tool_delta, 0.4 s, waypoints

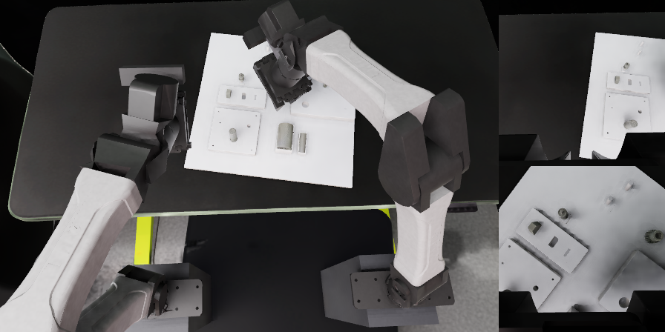R 75 707 407, -17 95 28, 86 1 51, 33. L -146 625 297, -3 71 70, 100 2 3, 25. Camera 786, 0 94 35, 100 0 0

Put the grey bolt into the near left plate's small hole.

R497612486490508528499 L500500500500500500501
